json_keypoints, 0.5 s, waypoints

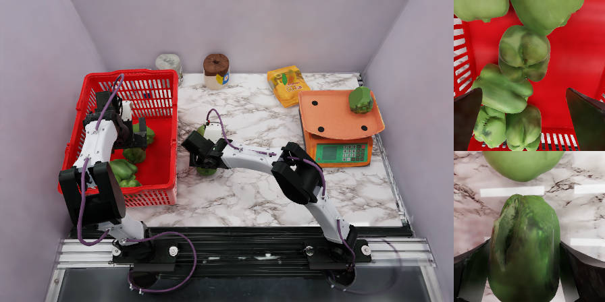R 325 120 29, 60 13 -79, 2 -99 -15, 76. L 328 383 120, 39 7 -92, 11 -99 -3, 100. Camera -159 45 959, 49 0 -87, 0 -100 0
{"right": {"points": [252.6, 104.0, 123.9, 323.7, 166.9, 36.4, 325.6, 72.4, 22.1]}, "left": {"points": [281.3, 374.4, 230.2, 335.0, 323.4, 118.2, 321.3, 443.1, 122.0]}}

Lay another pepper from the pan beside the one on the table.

{"right": {"points": [254.5, 107.0, 136.2, 329.7, 150.3, 48.9, 330.7, 96.2, 40.2]}, "left": {"points": [281.1, 374.5, 230.3, 334.8, 323.3, 118.2, 321.1, 443.5, 122.1]}}
